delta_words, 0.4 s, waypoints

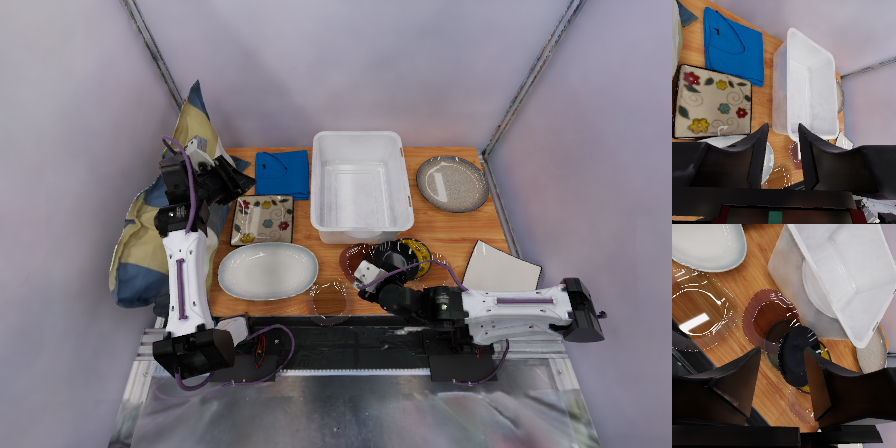R 115 798 317, -48 47 74, 55 -50 67, 58. L -227 632 499, 32 42 85, 79 -61 0, 35. Camera 963, 0 86 51, 100 -1 0

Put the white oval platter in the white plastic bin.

R left 74 down 16 near 19 tipaway 7 ccw 19 tipright 8 close 6 L close 1
